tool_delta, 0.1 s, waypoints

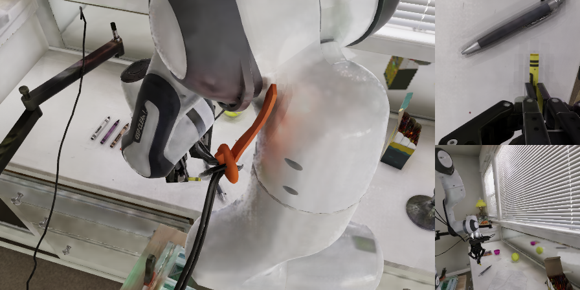R -81 799 520, 16 99 0, -7 1 -100, 8. Camera 846, 0 79 61, 100 0 0

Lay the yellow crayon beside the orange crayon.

R504500497501500499492
